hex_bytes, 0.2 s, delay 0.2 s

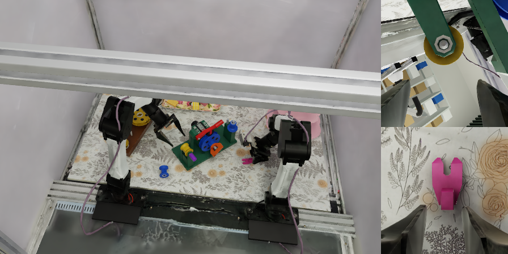R 271 1232 800, -60 80 -5, -8 0 100, 33. L -60 1120 826, 63 70 -35, 75 -43 50, 60. Camera 1262, 0 78 62, 100 0 0

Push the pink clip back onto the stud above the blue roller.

8027E981A8008008009CC8008008008008008004DC
